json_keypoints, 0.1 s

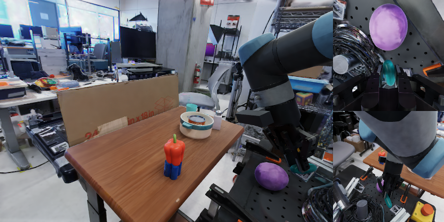R 316 -49 70, -52 -10 -85, 69 -64 -34, 21. Camera 354 406 300, 59 -71 -37, -75 -66 8
{"arm": {"points": [378.0, -36.3, 172.0, 301.8, -35.6, 77.0, 330.2, -61.9, 62.9]}}

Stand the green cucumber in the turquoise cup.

{"arm": {"points": [380.9, -37.4, 173.2, 312.8, -43.9, 74.1, 326.6, -56.9, 67.5]}}
